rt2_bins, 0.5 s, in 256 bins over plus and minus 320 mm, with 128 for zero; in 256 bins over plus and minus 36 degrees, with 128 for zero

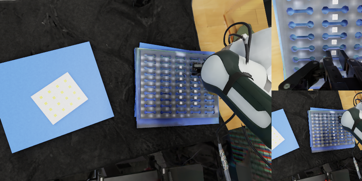R 599 -168 61, 0 0 -100, -5 100 0, 16. Camera 448 238 720, 10 -25 -96, 5 -96 26

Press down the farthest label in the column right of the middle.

0 128 128 126 128 128 128 255
